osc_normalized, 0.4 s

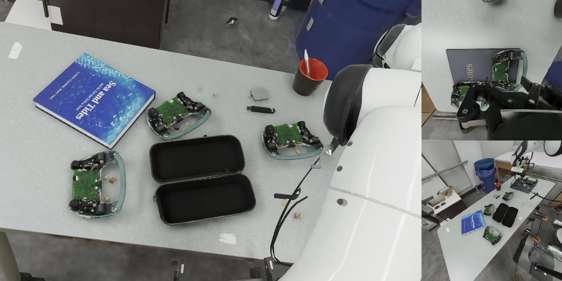R 554 -536 115, 1 -13 -99, 99 -11 3, 82. Camera 10 199 888, 52 -23 -82, -13 -97 18

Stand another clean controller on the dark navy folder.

[0.109, 0.856, -0.086, 0.139, 0.058, 0.145, -1.00]
